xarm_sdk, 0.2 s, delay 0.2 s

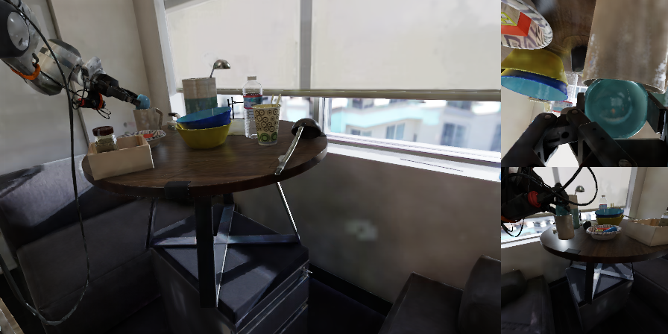R 638 299 119, 40 -76 -51, 82 55 -17, 60. Camera 55 -615 228, 75 56 -35, 58 -81 -6
arm.set_servo_cartesian([638.3, 298.9, 119.1, -161.6, 57.6, 139.5])
arm.set_gripper_position(576)

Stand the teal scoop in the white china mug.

arm.set_servo_cartesian([641.4, 298.5, 127.4, -163.0, 59.9, 138.4])
arm.set_gripper_position(198)
